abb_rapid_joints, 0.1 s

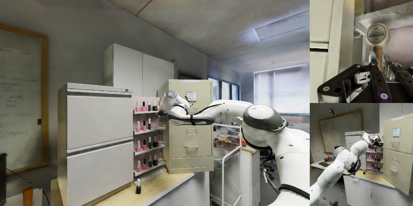R joints -69 46 85 -81 -91 128 55, 807 -245 448, 74 -43 -52, 49 87 -1, 16. Camera 35 452 573, 77 -63 1, -63 -77 -1
MoveAbsJ [-69.0,45.7,84.8,-80.6,-91.3,128.1,54.6], vmax, fine, tool0;
g_MoveTo 16.3;

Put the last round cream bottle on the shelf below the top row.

MoveAbsJ [-67.8,47.2,83.9,-80.0,-93.1,130.5,55.2], vmax, fine, tool0;
g_MoveTo 0.0;
